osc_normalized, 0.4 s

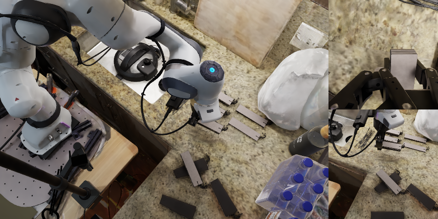R 502 325 204, -1 -2 -100, -11 99 -1, 35. Camera 627 -63 1157, -24 33 -91, 81 59 0

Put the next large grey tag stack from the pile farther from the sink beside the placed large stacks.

[-0.099, 0.093, -0.207, -0.007, -0.001, -0.053, 1.00]
